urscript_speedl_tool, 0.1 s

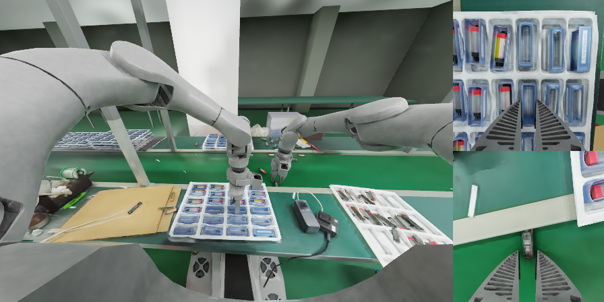R 307 576 603, 4 99 13, -96 0 27, 32. L 38 543 384, -1 100 -1, -4 -1 -100, 25. Base. Camera 577, -1 50 86, 100 2 0

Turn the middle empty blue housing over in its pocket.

speedl(in_tool([0.006, -0.002, 0.014, 0.00, 0.02, -0.01]), a=5) # right
rq_move(183) # right
speedl(in_tool([0.000, 0.000, 0.000, 0.00, 0.00, 0.00]), a=5) # left
rq_move(255) # left
set_base([0.000, 0.000, 0.00])
